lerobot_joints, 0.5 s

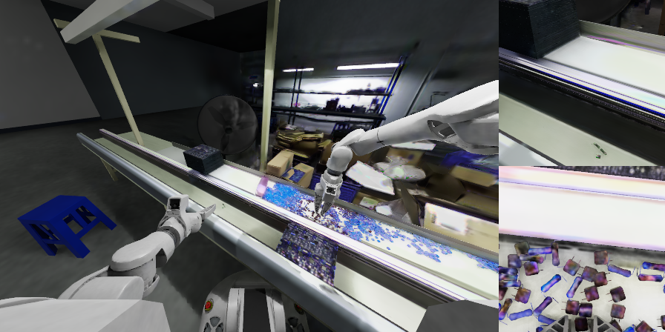R joints 41 -40 -150 -71 -1 41 41, 385 -336 142, 0 0 -100, 45 89 0, 13. L joints 110 0 -2 -162 -1 60 -1, 311 239 256, 89 0 -46, 0 -100 0, 118. Base. Camera -116 26 709, 86 0 -51, 0 -100 0
{"right_j1.pos": 40.7, "right_j2.pos": -40.3, "right_j3.pos": -150.0, "right_j4.pos": -70.7, "right_j5.pos": -0.8, "right_j6.pos": 41.2, "right_j7.pos": 41.3, "right_grip.pos": 11, "left_j1.pos": 109.5, "left_j2.pos": 0.0, "left_j3.pos": -2.3, "left_j4.pos": -162.0, "left_j5.pos": -1.2, "left_j6.pos": 59.6, "left_j7.pos": -1.1, "left_grip.pos": 99, "forward.pos": 0.0, "left.pos": 0.0, "turn_left.pos": 0.0}

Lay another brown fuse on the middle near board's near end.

{"right_j1.pos": 40.3, "right_j2.pos": -40.1, "right_j3.pos": -149.9, "right_j4.pos": -70.4, "right_j5.pos": -1.0, "right_j6.pos": 41.0, "right_j7.pos": 40.9, "right_grip.pos": 11, "left_j1.pos": 109.5, "left_j2.pos": 0.0, "left_j3.pos": -2.3, "left_j4.pos": -162.0, "left_j5.pos": -1.2, "left_j6.pos": 59.6, "left_j7.pos": -1.1, "left_grip.pos": 99, "forward.pos": -0.3, "left.pos": 0.0, "turn_left.pos": 0.0}
